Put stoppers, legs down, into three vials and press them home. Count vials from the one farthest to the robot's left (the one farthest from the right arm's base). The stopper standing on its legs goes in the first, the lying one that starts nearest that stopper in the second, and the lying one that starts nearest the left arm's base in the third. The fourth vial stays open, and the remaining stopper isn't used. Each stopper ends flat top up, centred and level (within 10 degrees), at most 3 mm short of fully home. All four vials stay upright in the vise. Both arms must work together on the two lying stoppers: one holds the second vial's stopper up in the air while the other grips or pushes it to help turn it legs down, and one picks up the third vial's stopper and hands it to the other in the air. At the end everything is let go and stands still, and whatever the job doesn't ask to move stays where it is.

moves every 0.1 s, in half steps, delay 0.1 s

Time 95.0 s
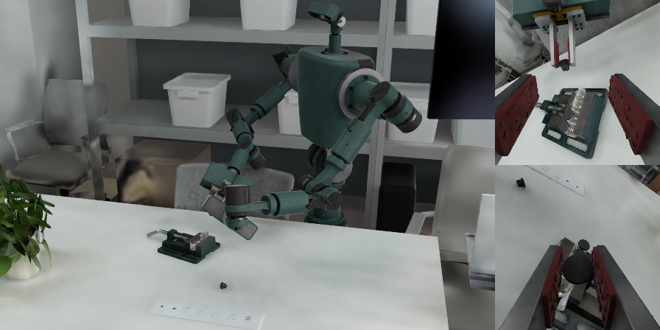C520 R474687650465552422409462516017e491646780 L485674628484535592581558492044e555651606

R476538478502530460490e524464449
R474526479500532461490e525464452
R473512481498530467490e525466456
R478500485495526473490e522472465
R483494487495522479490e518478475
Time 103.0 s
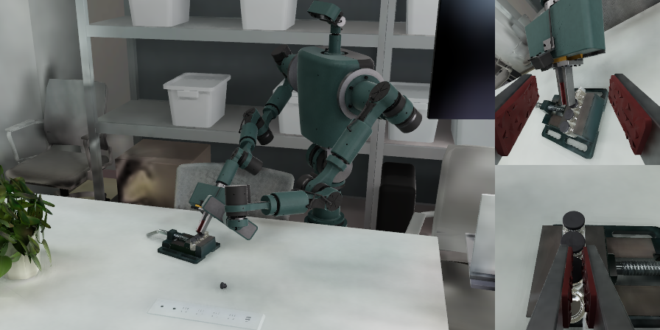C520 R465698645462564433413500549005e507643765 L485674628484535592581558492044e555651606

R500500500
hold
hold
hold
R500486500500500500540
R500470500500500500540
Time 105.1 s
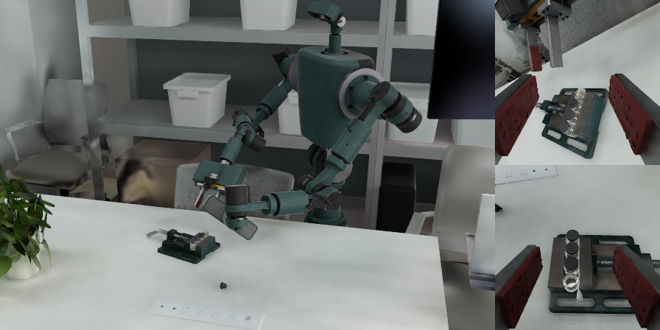C520 R468681652463564433413500549045e497645774 L485674628484535592581558492044e555651606

hold
hold
hold
hold
hold
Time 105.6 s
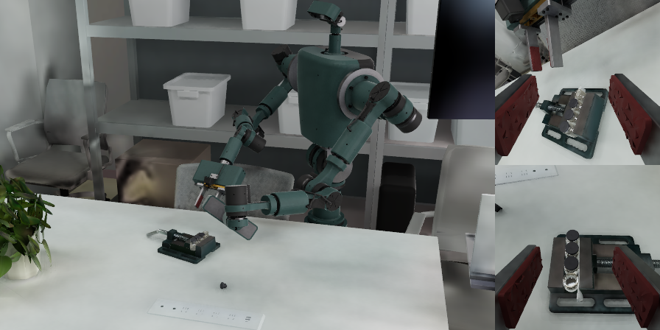C520 R468681652463564433413500549045e497645774 L485674628484535592581558492044e555651606

done
